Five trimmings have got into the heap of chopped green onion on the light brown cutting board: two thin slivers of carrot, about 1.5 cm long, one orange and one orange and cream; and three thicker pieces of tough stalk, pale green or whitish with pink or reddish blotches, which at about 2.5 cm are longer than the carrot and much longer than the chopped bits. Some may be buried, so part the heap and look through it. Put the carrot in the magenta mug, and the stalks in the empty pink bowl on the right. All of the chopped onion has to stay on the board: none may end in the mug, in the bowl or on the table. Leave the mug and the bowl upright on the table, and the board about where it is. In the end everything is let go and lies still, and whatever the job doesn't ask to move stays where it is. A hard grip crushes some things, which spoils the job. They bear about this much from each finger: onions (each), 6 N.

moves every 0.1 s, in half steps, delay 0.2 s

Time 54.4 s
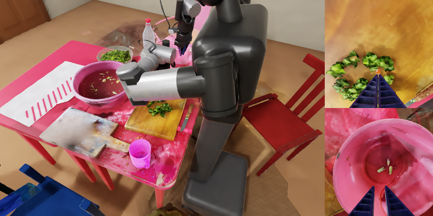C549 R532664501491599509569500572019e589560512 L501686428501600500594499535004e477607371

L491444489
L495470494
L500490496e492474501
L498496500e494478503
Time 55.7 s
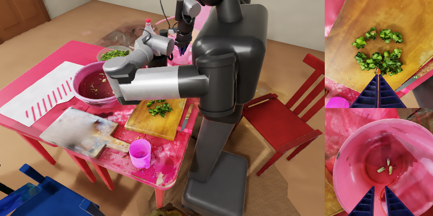C549 R532664501491599509569500572019e589560512 L496671415500600500593500535004e470596359

L474492380
L476494382
L475496384
L475498382
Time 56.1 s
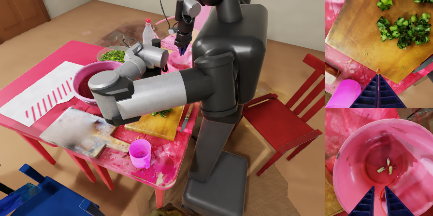C549 R532664501491599509569500572019e589560512 L490669392500600500593500535004e469590334

L475500382
L475500382e565458384
L477500388e571454401
L478502392498498500500
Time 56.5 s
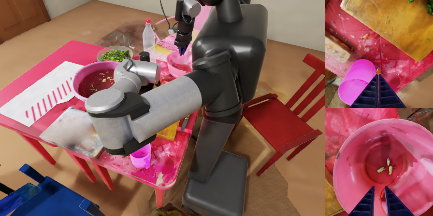C549 R532664501491599509569500572019e589560512 L484668368500600501594500535003e477581309

L485502423
L492500451
L498500478
L499502492
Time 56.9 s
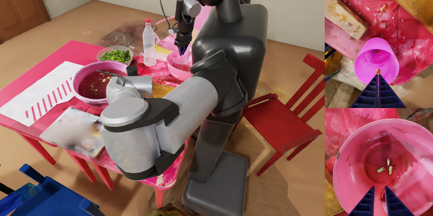C549 R532664501491599509569500572019e589560512 L479668349500600500594500535003e489572294

hold
hold
L504518500
L504534500
L506556499
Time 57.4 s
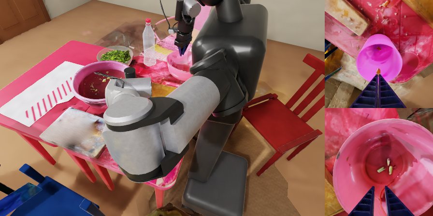C549 R532664501491599509569500572019e589560512 L479669347500600500594501535003e491571293

L504572500
L506580499
L504578498
L504562498
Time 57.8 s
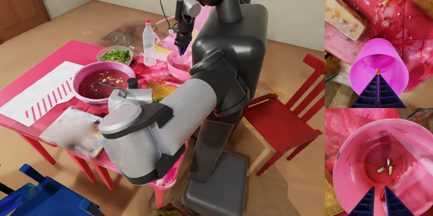C549 R532664501491599509569500572019e589560512 L479681348499600500594501535003e488578294

L504546498
L502524500500500500514
L502508500500500500508
hold
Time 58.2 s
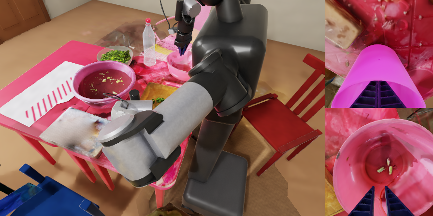C549 R532664501491599509569500572019e589560512 L479692347500600500594500535006e487586296

hold
hold
hold
hold
